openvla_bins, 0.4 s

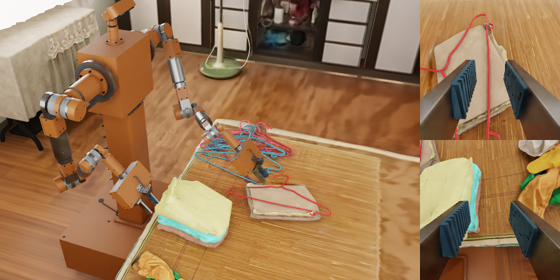R -219 246 1638, 58 72 38, -39 65 -65, 41. L 229 157 1862, 66 73 17, -37 51 -77, 28. Camera 1350, 0 -83 -56

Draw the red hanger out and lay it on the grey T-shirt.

done
